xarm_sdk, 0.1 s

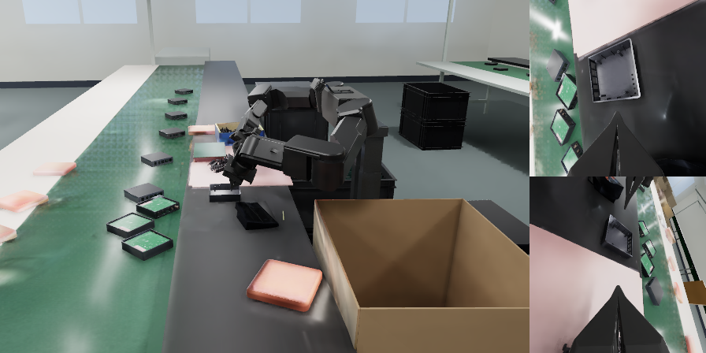R 405 -42 89, 37 76 -53, 75 9 65, 0. L 430 221 72, 30 -50 -81, -89 15 -43, 0. Camera 475 1723 650, -10 -93 -34, -99 10 0
right.set_servo_cartesian([404.9, -41.5, 89.4, 129.4, -32.7, 130.3])
right.set_gripper_position(0)
left.set_servo_cartesian([429.6, 221.3, 71.6, -152.2, -23.6, -111.5])
left.set_gripper_position(0)

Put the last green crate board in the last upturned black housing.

right.set_servo_cartesian([398.9, -78.1, 100.0, 125.8, -32.0, 130.1])
left.set_servo_cartesian([425.1, 211.2, 77.1, -153.2, -23.3, -111.7])
